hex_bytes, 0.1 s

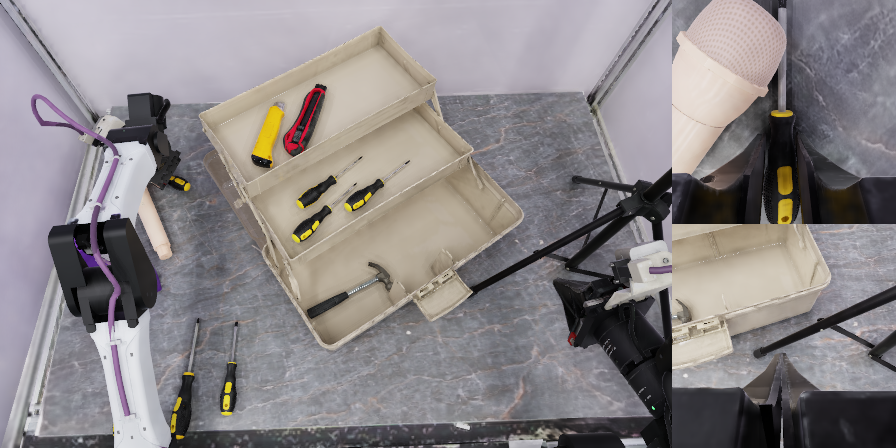R 294 596 211, -25 31 92, 96 0 27, 0. L -377 822 533, -45 82 37, 41 -17 89, 19. Camera 842, -1 89 45, 100 1 0

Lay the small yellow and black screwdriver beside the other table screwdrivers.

800800800800800800FFF82E81A7957CB7D8865FFF
